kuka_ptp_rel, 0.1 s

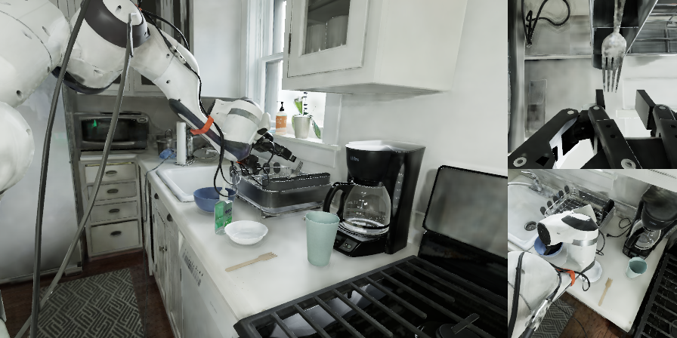R joints 28 52 -45 -84 -59 173 103, 873 -81 232, 74 -47 -47, 54 84 2, 36. Camera -69 -463 408, 85 48 -22, 50 -87 4

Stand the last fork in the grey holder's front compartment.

PTP_REL {A1 -1.13, A2 -2.67, A3 2.50, A4 -1.21, A5 1.21, A6 -1.08, A7 -3.74}
